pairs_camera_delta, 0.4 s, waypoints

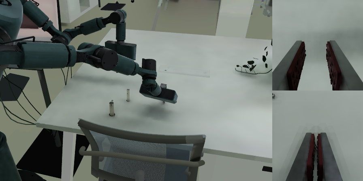R 130 40 1303, 29 24 93, 91 22 -34, 2. L -82 -103 1417, -4 91 42, -94 -17 28, 19. Camera 754, 0 -84 -54

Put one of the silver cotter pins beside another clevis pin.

R: position x=-113 y=-86 z=-52 rotation rx=+0.6 ry=-1.6 rz=-1.2 grip=-2 | L: position x=-2 y=+2 z=-1 rotation rx=+0.0 ry=-0.4 rz=+0.2 grip=+1
